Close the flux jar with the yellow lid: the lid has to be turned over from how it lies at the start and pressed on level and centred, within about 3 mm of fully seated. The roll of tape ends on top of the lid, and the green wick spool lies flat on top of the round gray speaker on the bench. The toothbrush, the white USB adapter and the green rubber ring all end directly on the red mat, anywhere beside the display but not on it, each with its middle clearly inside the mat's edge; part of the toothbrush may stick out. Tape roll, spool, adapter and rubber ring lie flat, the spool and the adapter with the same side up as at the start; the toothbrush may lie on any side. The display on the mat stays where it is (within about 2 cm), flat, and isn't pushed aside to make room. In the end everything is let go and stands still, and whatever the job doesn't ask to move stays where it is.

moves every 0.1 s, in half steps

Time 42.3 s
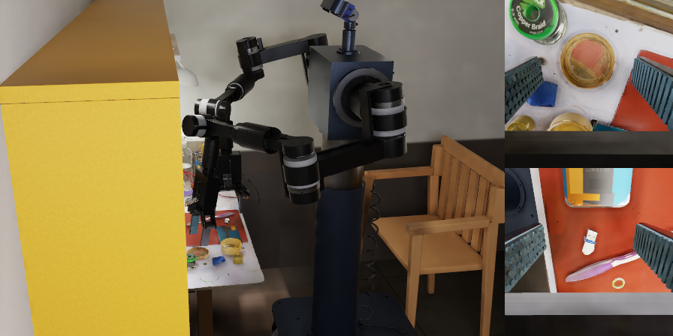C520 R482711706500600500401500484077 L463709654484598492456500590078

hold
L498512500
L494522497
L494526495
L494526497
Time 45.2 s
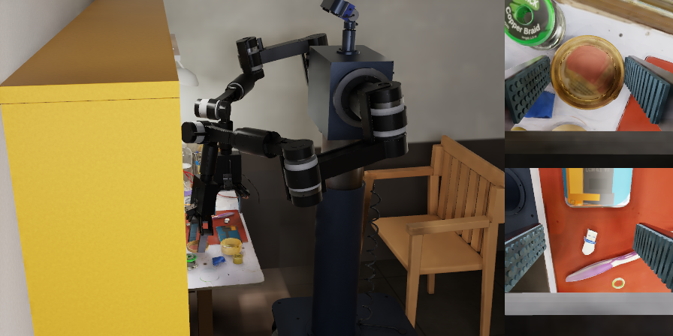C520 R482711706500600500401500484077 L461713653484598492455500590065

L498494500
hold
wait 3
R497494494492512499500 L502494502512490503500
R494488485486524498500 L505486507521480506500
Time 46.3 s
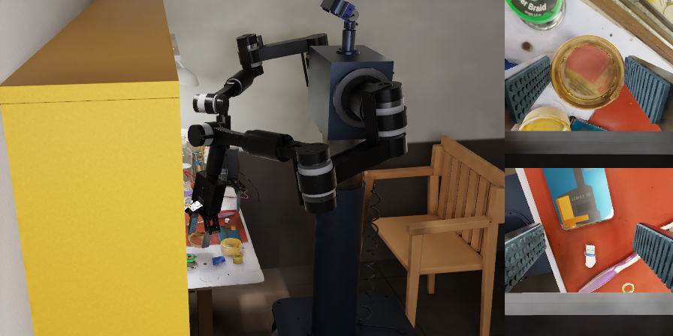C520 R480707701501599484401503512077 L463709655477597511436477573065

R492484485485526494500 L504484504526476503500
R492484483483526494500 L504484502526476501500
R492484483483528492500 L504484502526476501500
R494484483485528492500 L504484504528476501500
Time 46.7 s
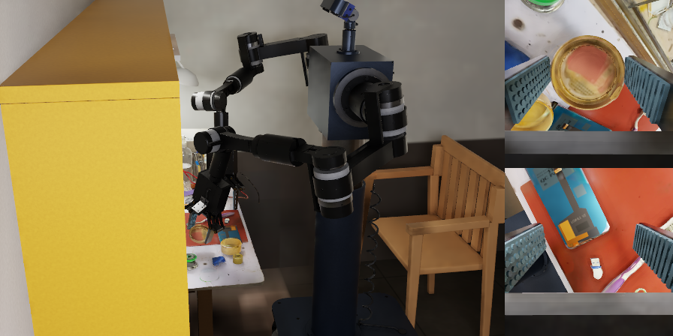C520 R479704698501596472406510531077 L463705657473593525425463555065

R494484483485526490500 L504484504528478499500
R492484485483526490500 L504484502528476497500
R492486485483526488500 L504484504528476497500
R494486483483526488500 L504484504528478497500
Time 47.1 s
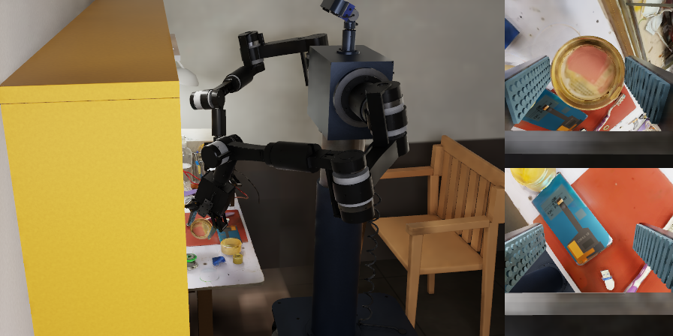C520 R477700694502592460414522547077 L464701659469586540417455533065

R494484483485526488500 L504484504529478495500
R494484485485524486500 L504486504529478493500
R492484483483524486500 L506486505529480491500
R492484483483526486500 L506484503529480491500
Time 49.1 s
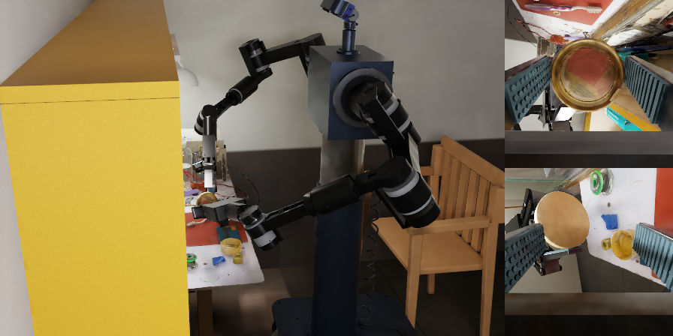C520 R470682676504552415505585552077 L469683665463529588411514457065

R494484483485516474500 L505484507532496481500
R494484483485514474500 L505484507530496481500
R494484483485512472500 L505482507531498479500
R492484485485512472500 L505482507531500479500
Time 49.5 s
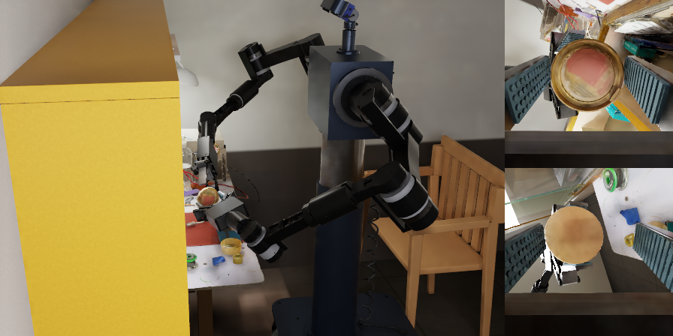C520 R468679673505541409527587541077 L470680667464514592415536461065

R494484483485512472500 L505484507531500479500
R494484483485512472500 L507484509531502479500
R497490490490506483500 L503490506517502490500
hold
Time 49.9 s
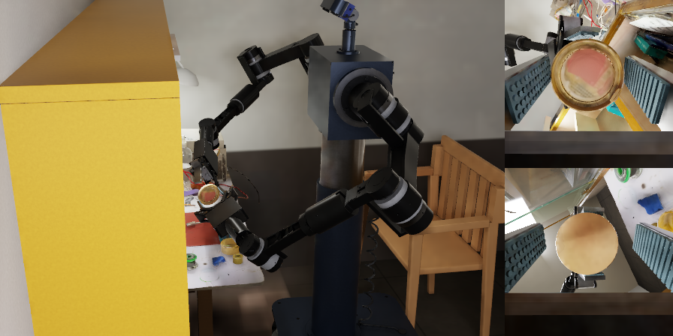C520 R467676670504533406542585532077 L471677668466503594419551469065

hold
hold
hold
R505500492
R510498483
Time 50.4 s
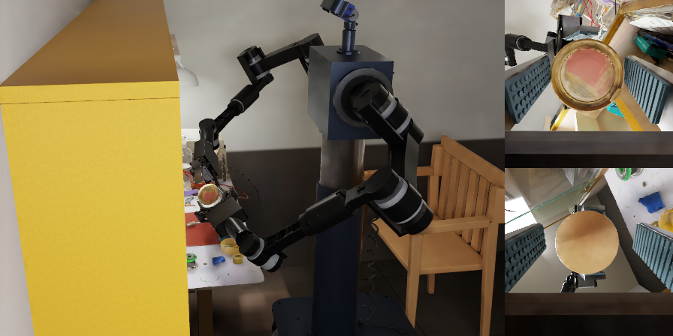C520 R468676669504533406542585531077 L471677668466503594419550469065

R510498481
R510498481
R508500483
R508502485
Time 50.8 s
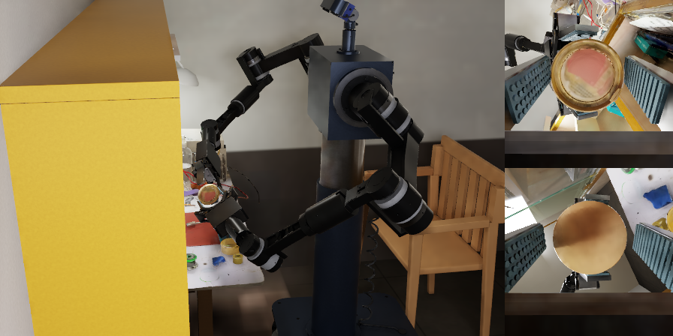C520 R470676665505533406542585531077 L471677668466503594419550469065

R507502491
R503500494
R500500498500500500495
R500500498500500500495
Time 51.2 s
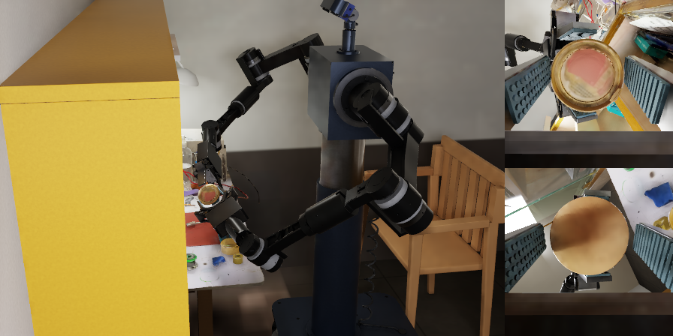C520 R470676664505533406542585531075 L471677668466503594419550469065

R500500500500500500495
R500500500500500500491
R500502500500500500491
R500500500500500500491
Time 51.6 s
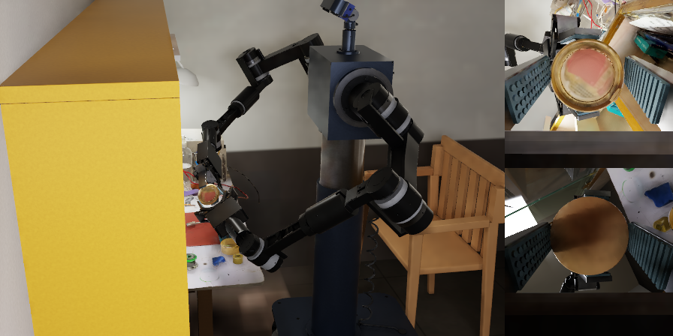C520 R470676664505533406542585531066 L471677668466503594419550469065

R500500500500500500491
R500500500500500502495
R500500500500500500495
R500500500500500500495 L500500500500500500514
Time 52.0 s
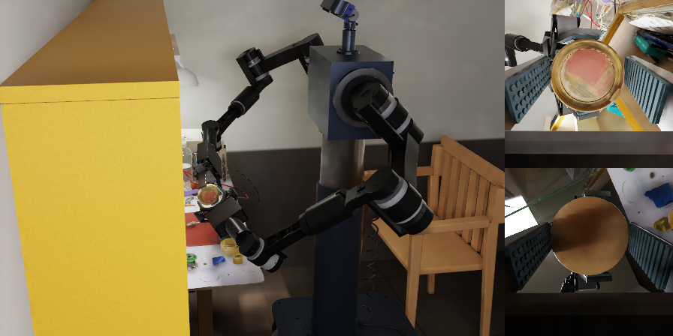C520 R470676664505533406542585531066 L471677668466503594419550469066

R500500500500500500506 L500500500500500500512
L500500500500500498510
hold
hold
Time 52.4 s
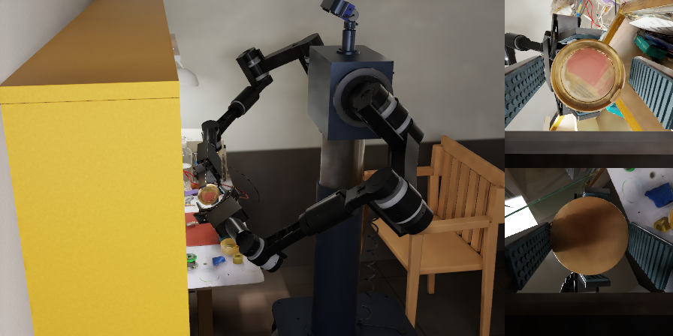C520 R470676664505533406542585531066 L471677668466503594420551469075

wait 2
L505502489
L510504479
R502506500505496513500 L511504475
R504512500507492523500 L511504475
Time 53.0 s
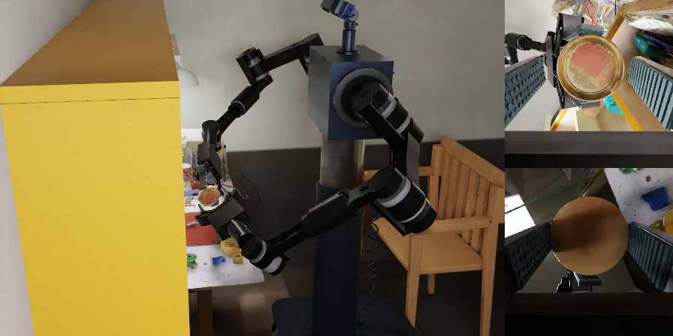C520 R471678665504535406537586534066 L473677664466503594420551469075

R506514501509490525500 L511506477487500509500
R508514501509488525500 L512510479474502517500
R508512503509488525500 L511510477469502521500
R506512503509488525500 L509512477469504521500
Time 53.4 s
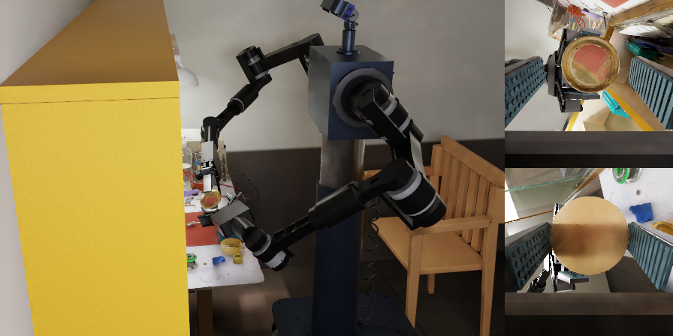C520 R472681665505542409518589542066 L476680660466515593414535463075

R506512501509486525500 L509512477472504519500
R506512501509486525500 L511510477471506521500
R506514501509486525500 L511510477470508519495
R506514501507486525500 L510510479470508519495
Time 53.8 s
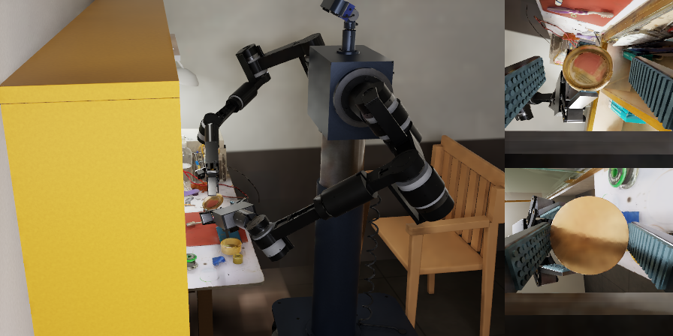C520 R474683665506549413496587549066 L478682655468530590408514462073

R508512501507486523500 L510510479472508519495
R506512501509486523500 L509510477472510519491
R506512501509484523500 L509510477470512519491
R506514501507484523500 L510510479470512519491
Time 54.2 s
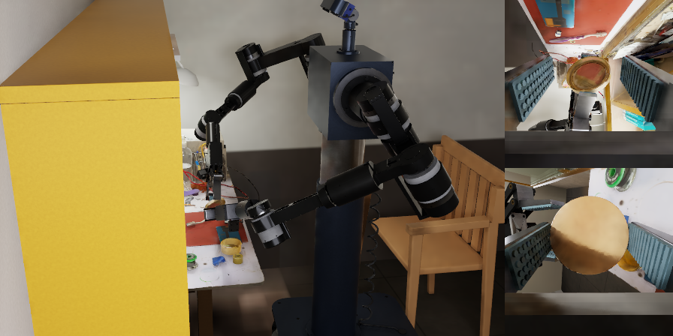C520 R475686665506555417476582552066 L481685651470544584405494469060

R506514501507484523500 L511510477472512517491
R508514501509484523500 L509510477472514517491
R508512501509484523500 L508510479472516517491
R506512503508482521500 L510510479472516515491
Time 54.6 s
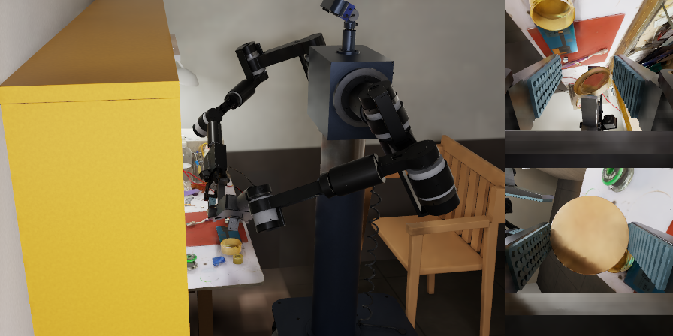C520 R476689666506561421457573553066 L483687646472558577404477482048

R506512501508482521500 L511510477472518515494
R506514501510482521500 L510508479472518515495
R506514501510482521500 L510508479472518515500
R506512501508482521500 L510510479472520513500
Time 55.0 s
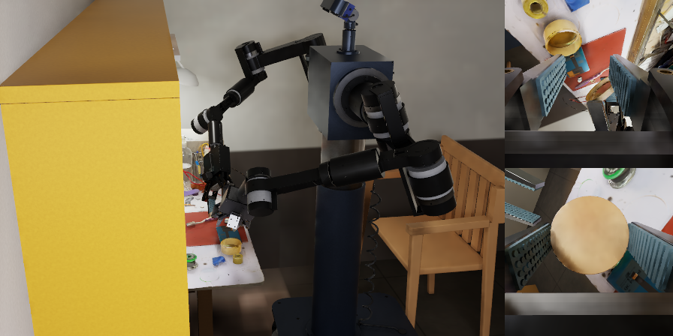C520 R478692666507567426439561550066 L485689642475570567406465501041

R506512501508480519500 L508510479475522511500
R506514503508480519500 L508510479475522511500
R508512501508480519500 L510510479475522511500
R508512501508480519500 L510508479475522511500
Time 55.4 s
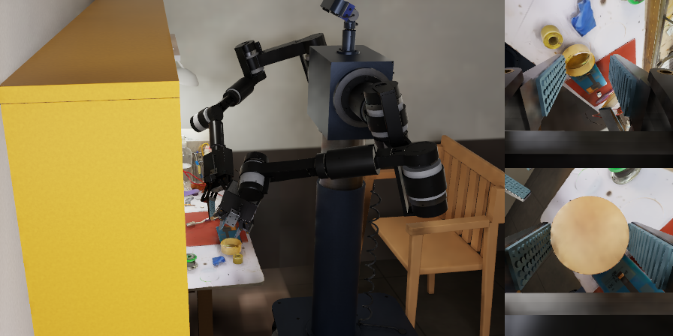C520 R479695666507572431424549543066 L487692637479580557411460523041

R506512501508480519500 L510508479475524509500
R506514501508478519500 L510510479475526507500
R506514501508478517500 L510510479475526507500
R506512501508480517500 L510508479475524507500
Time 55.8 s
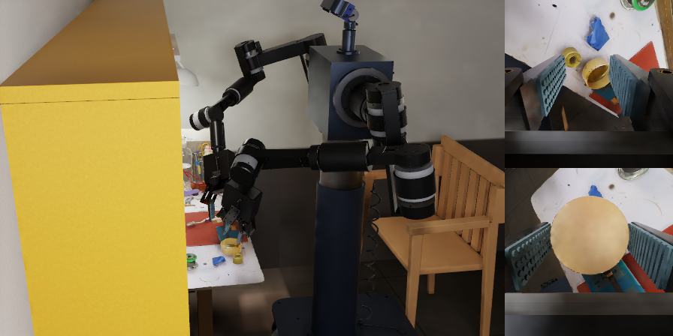C520 R481698667508577437412535533066 L490694632484588545420462546041

R508512501508478517500 L510508479475526505500
R508512501508478517500 L510510481475526505500
R506512501508478515500 L510510481477526504500
R506512501508478515500 L510508479478526502500
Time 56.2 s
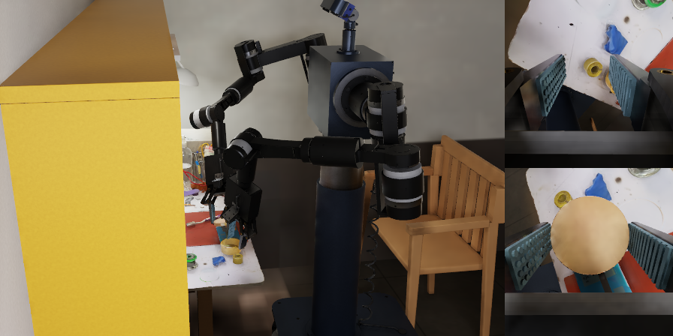C520 R482700667508582443404522519066 L492696628489594531432469567041

R504508498505488509500 L505504489486516500500
R504506498505488507500 L505504491488516501500
R504508500507484511500 L508506487486520500500
R506508501505484509500 L507506489488516501500
